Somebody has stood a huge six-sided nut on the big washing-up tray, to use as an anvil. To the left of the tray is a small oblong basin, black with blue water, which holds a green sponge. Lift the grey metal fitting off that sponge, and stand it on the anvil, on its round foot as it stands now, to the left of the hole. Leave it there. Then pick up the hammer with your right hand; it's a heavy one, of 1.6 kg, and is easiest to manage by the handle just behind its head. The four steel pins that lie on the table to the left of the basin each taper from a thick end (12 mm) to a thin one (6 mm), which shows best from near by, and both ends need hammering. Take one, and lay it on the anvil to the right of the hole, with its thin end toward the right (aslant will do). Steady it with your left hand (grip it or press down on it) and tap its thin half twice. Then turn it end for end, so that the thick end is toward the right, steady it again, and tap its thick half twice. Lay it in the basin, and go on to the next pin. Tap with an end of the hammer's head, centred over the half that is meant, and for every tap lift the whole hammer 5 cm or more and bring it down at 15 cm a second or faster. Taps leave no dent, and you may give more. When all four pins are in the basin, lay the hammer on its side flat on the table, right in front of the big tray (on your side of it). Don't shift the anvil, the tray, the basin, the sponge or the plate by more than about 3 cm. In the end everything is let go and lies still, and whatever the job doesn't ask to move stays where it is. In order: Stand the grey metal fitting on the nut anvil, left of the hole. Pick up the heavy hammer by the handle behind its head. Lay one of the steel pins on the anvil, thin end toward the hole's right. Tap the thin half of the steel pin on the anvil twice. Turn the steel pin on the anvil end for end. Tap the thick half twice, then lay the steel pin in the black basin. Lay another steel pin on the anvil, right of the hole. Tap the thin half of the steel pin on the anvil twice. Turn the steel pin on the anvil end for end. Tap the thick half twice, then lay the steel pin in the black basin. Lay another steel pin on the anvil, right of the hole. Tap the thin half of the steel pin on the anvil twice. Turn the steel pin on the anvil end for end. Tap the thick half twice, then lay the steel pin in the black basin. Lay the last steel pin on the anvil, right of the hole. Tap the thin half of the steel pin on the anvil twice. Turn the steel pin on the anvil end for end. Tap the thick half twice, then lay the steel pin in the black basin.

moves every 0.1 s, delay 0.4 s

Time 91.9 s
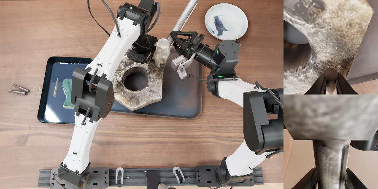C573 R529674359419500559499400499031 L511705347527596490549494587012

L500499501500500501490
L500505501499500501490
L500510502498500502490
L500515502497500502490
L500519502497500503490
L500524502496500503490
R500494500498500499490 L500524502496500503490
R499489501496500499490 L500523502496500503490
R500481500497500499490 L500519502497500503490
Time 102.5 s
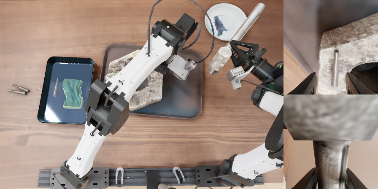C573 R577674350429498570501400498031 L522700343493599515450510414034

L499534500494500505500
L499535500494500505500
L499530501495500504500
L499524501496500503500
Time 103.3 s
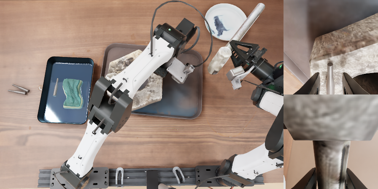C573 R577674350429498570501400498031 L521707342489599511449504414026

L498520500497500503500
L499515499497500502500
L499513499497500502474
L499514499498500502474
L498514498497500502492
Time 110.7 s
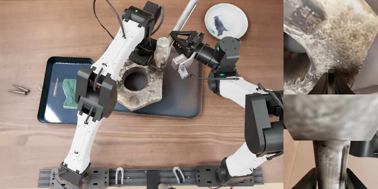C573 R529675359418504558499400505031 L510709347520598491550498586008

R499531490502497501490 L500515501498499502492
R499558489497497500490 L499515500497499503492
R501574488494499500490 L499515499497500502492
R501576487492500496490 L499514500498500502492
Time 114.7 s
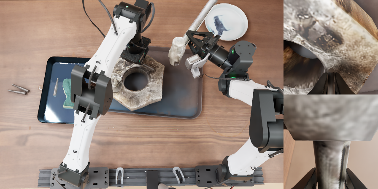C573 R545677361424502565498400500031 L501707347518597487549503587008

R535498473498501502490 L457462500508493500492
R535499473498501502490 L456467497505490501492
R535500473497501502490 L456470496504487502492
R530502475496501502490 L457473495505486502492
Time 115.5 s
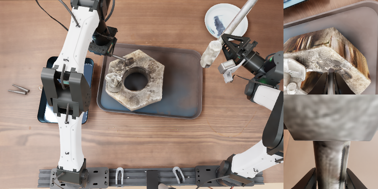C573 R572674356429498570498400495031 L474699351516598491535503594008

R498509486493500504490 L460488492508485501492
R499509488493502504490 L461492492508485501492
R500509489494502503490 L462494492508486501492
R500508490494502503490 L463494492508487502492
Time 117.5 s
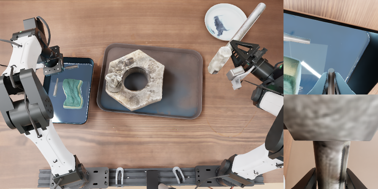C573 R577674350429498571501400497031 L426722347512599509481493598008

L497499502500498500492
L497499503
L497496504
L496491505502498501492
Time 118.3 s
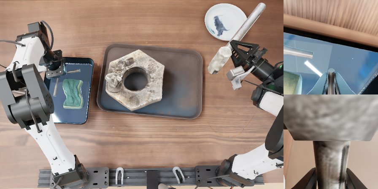C573 R577674350429498571501400497031 L426729346513599504481499598008

L496489506503498501492
L497491503
L498492501
L499492501
L499493501
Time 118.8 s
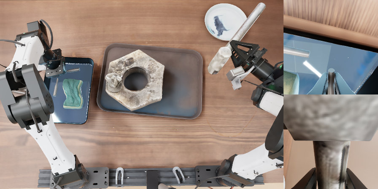C573 R577674350429498570500400497031 L426728347513599505480498598008

L499493502
L499493502
L500493502
L500495502
L500497501
hold
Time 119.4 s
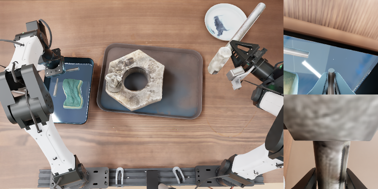C573 R577674350429498570500400497031 L425727347513599505479497598008

hold
hold
L500505500499500500492
L500511500498500500492
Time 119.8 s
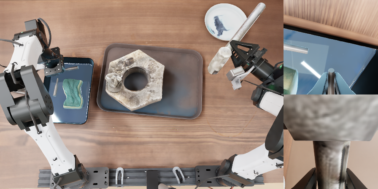C573 R577674350429498570500400497031 L425726347512599507479496598008

L500516500496500499492
L501521499495500499492
L501523497495500499492
L503525493493500498492
L503523493494501498514
L503521494495501498508
L502519494495501499505
L503518494495501499500
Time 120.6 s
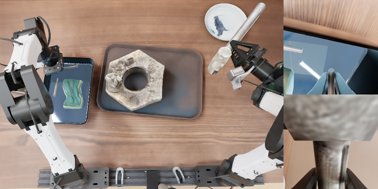C573 R577674350429498570500400497031 L424725349512599508479495598008

L502503495498501499500
L502488496502501500500
L499468495506501502500
L495448495511502503500
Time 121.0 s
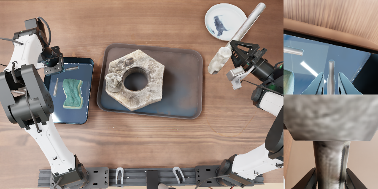C573 R577674350429498570500400497031 L424726349512599507479496598017

L483454488509504503500
L473473481504507503500
L467499475498509502505
L466510475495512501505
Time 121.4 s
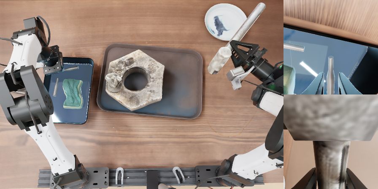C573 R577674350429498570500400497031 L424721349511599510479492597017

L466512476495513501500
L466513479495514502500
L464515483496514502500
L464519483495514502500
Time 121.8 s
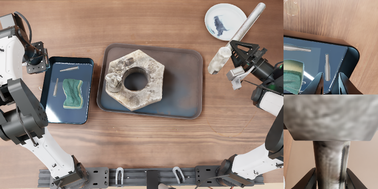C573 R577674350429498570500400497031 L414709345508598518481484597019

L464524482495514502500
L465525481494514502500
L465525482494514502500
L465524483495514502500
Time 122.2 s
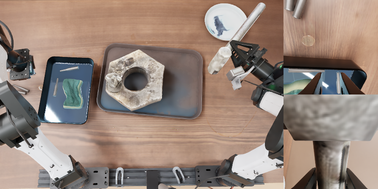C573 R577674350429498570500400497031 L401710339507599515490486598021

L477521487496511501500
L480520488496510501500
L483519490496510500500
L482519491496509500500
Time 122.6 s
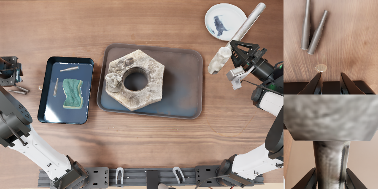C573 R577674350429498570500400497031 L389714334505599511499489599021

L484519490496508500500
L487518491496507500500
L490517493496506499500
L492516494497505499500
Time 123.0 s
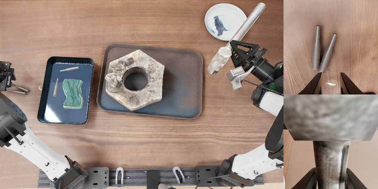C573 R577674350429498570500400497031 L381716330504599510507490599021

L492517494497505499500
L493517493496505499500
L493517493496504499500
L494517494497504499500
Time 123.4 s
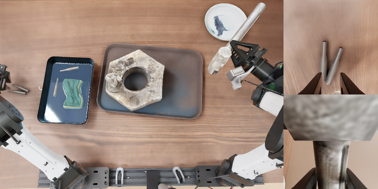C573 R577674350429498570500400497031 L377718329503600509511491599021

L496515495497503498500
L498514496497503498500
L500514497497503498500
L501514497497502498500
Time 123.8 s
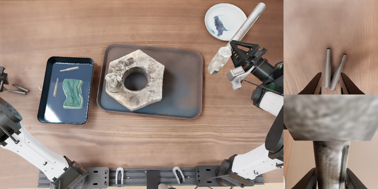C573 R577674350429498570500400497031 L374719327502600508513492599021

L501514497497502498500
L501514497497502498500
L501512497498502498500
L501507498
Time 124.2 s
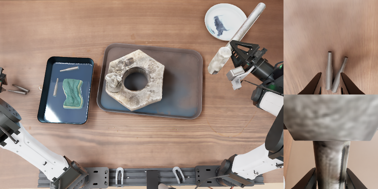C573 R577674350429498570500400497031 L373719327502600508514492599021

L500502499
L501501499
hold
hold
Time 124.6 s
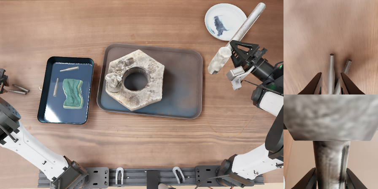C573 R577674350429498570500400497031 L373722327503600506516494599021

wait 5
L501501499
L502507500499500499500
L503513501498501499500
L503513501
L503514502498502498500
L502512503
L501510504
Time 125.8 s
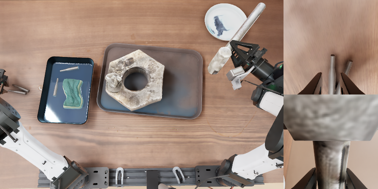C573 R577674350429498570500400497031 L373723326504600505516494598021

L500508505499502500500
L501508504
L500507505
L499506505500501500500
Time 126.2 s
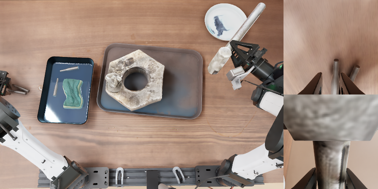C573 R577674350429498570500400497031 L374727326506600503517496599021

L498507505499501500500
L498507505
L498504506
L499504504
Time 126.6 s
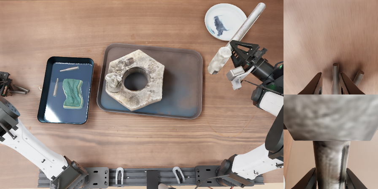C573 R577674350429498570500400497031 L374729325508600501517497599021

L499504504
L499504504
L500504504
L499504503
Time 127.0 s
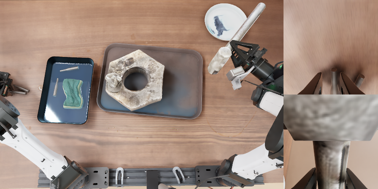C573 R577674350429498570500400497031 L374730326508600501517498599021

L500504502
L500504501
L501503500
L501503500
L501504500
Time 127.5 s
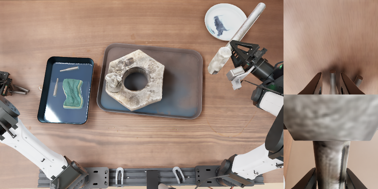C573 R577674350429498570500400497031 L373730326508600501517498599021

L501503500
L501503500
L501503500
L502503500
L502503500
L502503499500500499479
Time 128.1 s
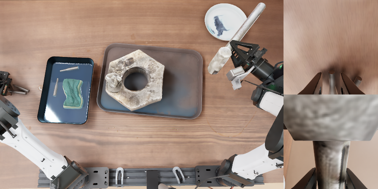C573 R577674350429498570500400497031 L373730326507600501517498598021

L502503499500500499479
L502503497499499498492
L502503497499499498492
L502503497499499499492
L502491497501500500492
L502479497503500502492
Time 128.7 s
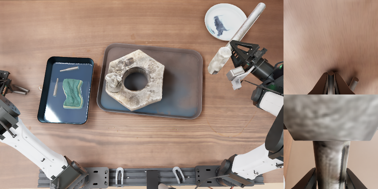C573 R577674350429498570500400497031 L373730327506600502518497598008

L509470499503507502492
L516461501504514502492
L521456504504521502492
L523452508505524502492
L522450509506526503492
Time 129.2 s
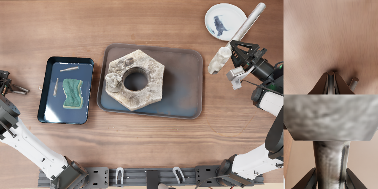C573 R577674350429498570500400497031 L373730327507600501518498598008

L522452508506527502492
L522454507505527502492
L522455506505527502492
L522454508506527502492
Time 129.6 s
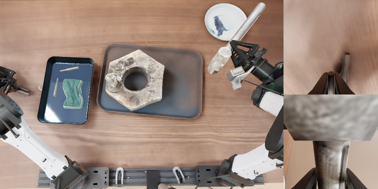C573 R577674350429498570500400497031 L380727328509600499537498593008

L521452508507528502492
L521451509507528503492
L520451510508528503492
L519450511508527503492
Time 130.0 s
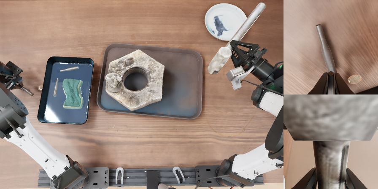C573 R577674350429498570500400497031 L386722330510599495558498581008

L518449512508527503492
L518448513509527503492
L518448513509527503492
L519448512509527503492
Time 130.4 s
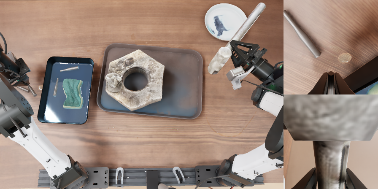C573 R577674350429498570500400497031 L396717331512599490581496559008

L519448512509527503492
L520448511509527503492
L520449511510527503492
L520450510510527502492
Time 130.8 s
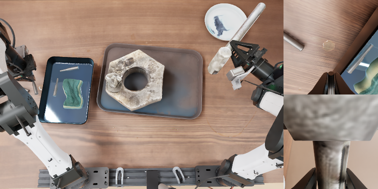C573 R577674350429498570500400497031 L403712333511598486594494535008

L521451509509527502492
L521452509509527502492
L522454509509527502492
L523457508509527502492
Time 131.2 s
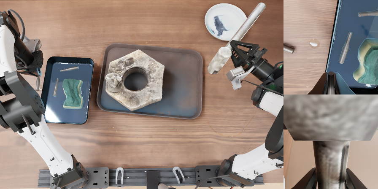C573 R577674350429498570500400497031 L411707336508598483599493507008

L523459507509527501492
L524460507509527501492
L525460507509526501492
L526462507509526501492
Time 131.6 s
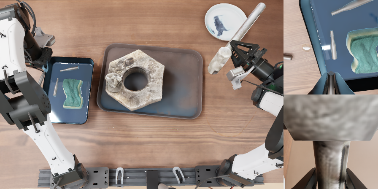C573 R577674350429498570500400497031 L418702339504598481597492479008

L526463507509526501492
L526464507508526501492
L526465507508526500492
L526467507508527500492
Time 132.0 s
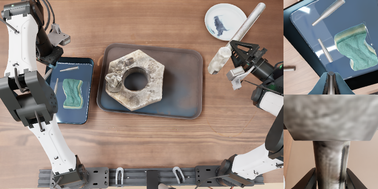C573 R577674350429498570500400497031 L427700341500598480588491453008

L526470506507527500492
L526471506507527500492
L526471507507526499492
L526473507507526499492
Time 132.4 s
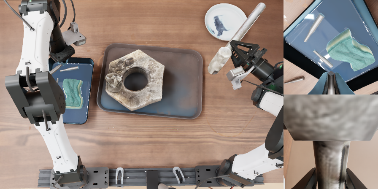C573 R577674350429498570500400497031 L435699344495598481574491433008

L525474508507526499492
L526477507506527499492
L527477508506527499492
L529480507506527498492
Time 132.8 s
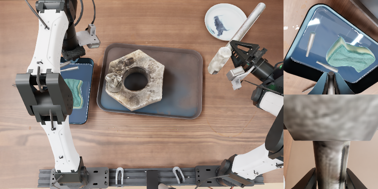C573 R577674350429498570500400497031 L444698346490598484552491415008

L530482508506526497492
L531484506506526495492
L532484506505526494492
L534485504505526492492
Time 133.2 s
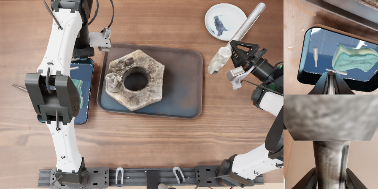C573 R577674350429498570500400497031 L454696348486598489523492403008

L537485503505526490492
L541486502504525487492
L543487499503525486492
L547488498502523486492
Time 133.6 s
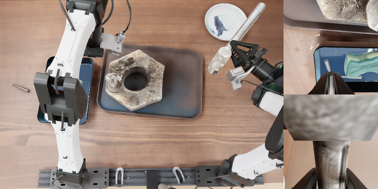C573 R577674350429498570500400497031 L464696350485599495496494400008

L549488497502522486492
L550488496502518487492
L550488495503514488492
L549488493503509490492
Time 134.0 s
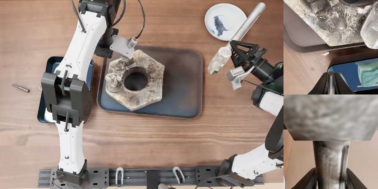C573 R577674350429498570500400497031 L475696351492600499471497404008

L548489491503505492492
L548489490502502493492
L547489490502499493492
L545489490502497494492
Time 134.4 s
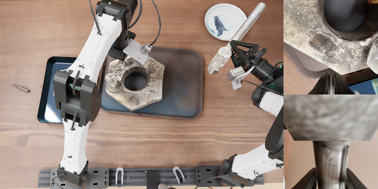C573 R577674350429498570500400497031 L488698350499600498454498411008

L543489489502496494492
L531487493502496494492
L527486495502495494492
L525485496503495494492
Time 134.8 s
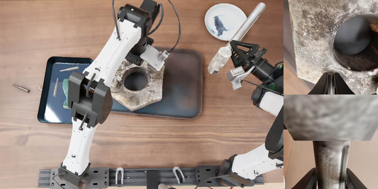C573 R577674350429498570500400497031 L504701346501600498447499415008

L524485496503496494492
L523484495502497494492
L516483498502497494492
L511485499501497495492
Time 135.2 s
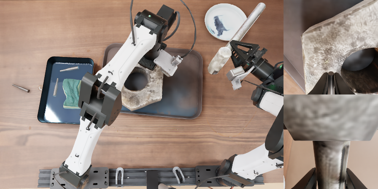C573 R577674350429498570500400497031 L514703343501600499447499415008

L509487498500497496492
L510489497500497496492
L510490496500498496492
L509489496500498496492
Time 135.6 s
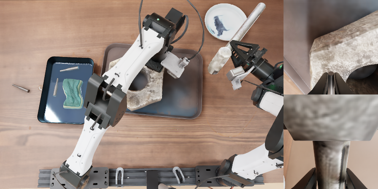C573 R577674350429498570500400497031 L520705342502600499448500415008

L509488497500498496492
L509486497500498496492
L507484498501498496492
L506482498501498496492
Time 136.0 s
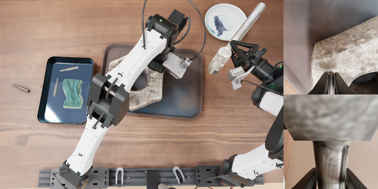C573 R577674350429498570500400497031 L521707342501600498448499414008

L505481498501498495492
L505482498501498495492
L504482498501498496492
L504482498501498496492
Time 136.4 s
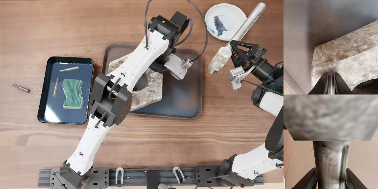C573 R577674350429498570500400497031 L522709342500600497448498414008

L504483499502499496492
L503487499502499496492
L502488499502500497492
L500489499
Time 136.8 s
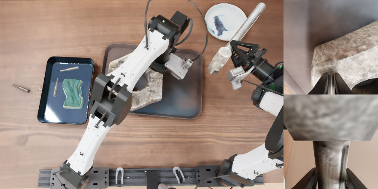C573 R577674350429498570500400497031 L523708342500600497449498414008

L499494499
hold
L498504498
L499504499
